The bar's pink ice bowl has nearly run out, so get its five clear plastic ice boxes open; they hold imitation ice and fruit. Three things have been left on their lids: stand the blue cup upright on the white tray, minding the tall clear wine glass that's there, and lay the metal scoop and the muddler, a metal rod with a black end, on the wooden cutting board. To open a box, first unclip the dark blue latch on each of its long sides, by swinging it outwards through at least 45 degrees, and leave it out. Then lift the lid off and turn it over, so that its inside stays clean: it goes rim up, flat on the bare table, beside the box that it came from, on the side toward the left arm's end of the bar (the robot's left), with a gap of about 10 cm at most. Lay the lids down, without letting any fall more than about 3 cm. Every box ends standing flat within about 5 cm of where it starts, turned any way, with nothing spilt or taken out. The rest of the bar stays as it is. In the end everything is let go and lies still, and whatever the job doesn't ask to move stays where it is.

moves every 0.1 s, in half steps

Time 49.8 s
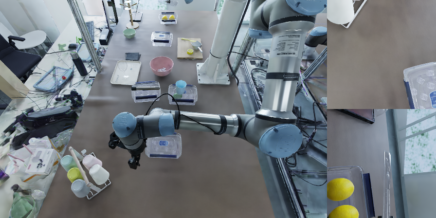C553 R515692749492569572515429569011 L472693323506600503528496596087

R508494459493512549490
R507494455492514553490
R507494453488514556490
R507496453486514556490
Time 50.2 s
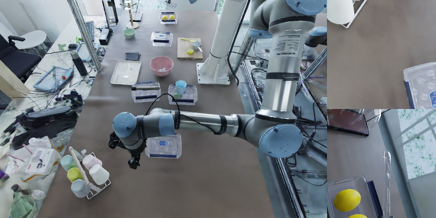C553 R516691743480568571535438570011 L472693323506600503528496596087

R509498453484514554490
R509498453482514554490
R509500451478514555490
R509500451476514555490
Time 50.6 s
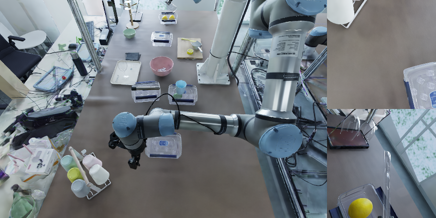C553 R516691737468567567552453571011 L472693323506600503528496596087

R509500451474512553490
R509500451472512553490
R509500451469512552490
R509500451467512550490
